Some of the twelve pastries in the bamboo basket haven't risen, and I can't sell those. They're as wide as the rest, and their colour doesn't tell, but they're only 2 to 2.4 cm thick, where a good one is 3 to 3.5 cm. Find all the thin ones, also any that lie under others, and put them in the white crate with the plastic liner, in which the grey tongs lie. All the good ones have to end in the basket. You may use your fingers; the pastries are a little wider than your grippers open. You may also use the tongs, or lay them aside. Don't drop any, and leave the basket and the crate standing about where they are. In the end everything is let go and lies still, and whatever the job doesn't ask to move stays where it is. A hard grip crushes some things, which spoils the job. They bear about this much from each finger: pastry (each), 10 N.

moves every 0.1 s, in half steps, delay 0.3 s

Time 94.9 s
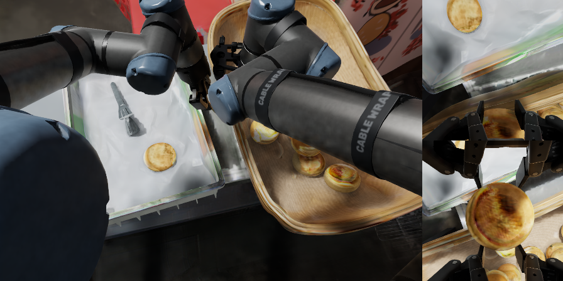C563 R522666363495600501510500600048 L498666365526597498510499599049

R448500486501500503500 L451500485
R448498486 L451500485
R448498486 L451500485
R453498489 L457500486
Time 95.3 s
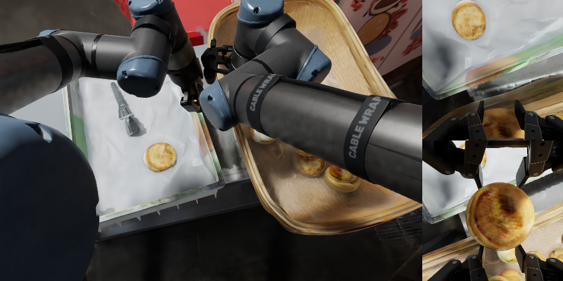C563 R517667361494600501510500599048 L493666363525597498510500599049

R453502489 L457504486
R453508489 L457510486
R453512489 L457514486501500503500
R453514489 L457516486
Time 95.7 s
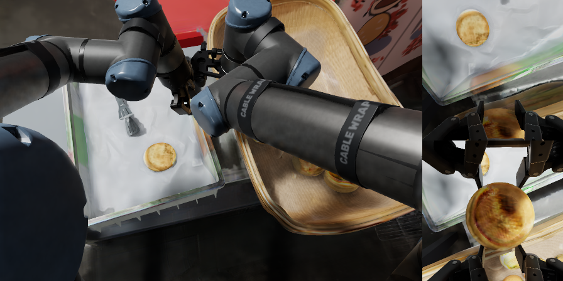C563 R512667359494600501510500599048 L487666361525597497510500599049

R453514489501500503500 L457516486
R452516488 L455518485
R461510491 L465514489
R464514490 L467518490
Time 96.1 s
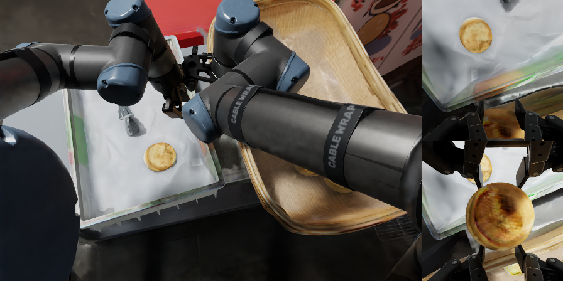C563 R507669357494600501510500599048 L482668360524597498510500599049

R466518491 L468522491
R464524490 L467526490
R464528490 L467530490
R462532489 L465534489
